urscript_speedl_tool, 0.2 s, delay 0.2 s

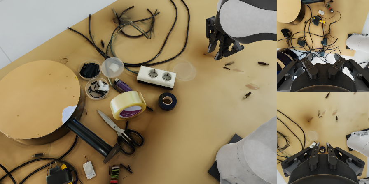R 229 521 417, 1 100 0, 48 0 -88, 26. L -346 438 -116, 0 100 0, 74 0 -67, 85. Camera 750, -1 88 47, 100 1 0

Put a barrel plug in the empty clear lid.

speedl(in_tool([0.128, 0.007, 0.060, -0.01, 0.00, 0.32]), a=5) # right
rq_move(176) # right
speedl(in_tool([0.000, 0.000, 0.000, 0.00, 0.00, 0.00]), a=5) # left
rq_move(0) # left
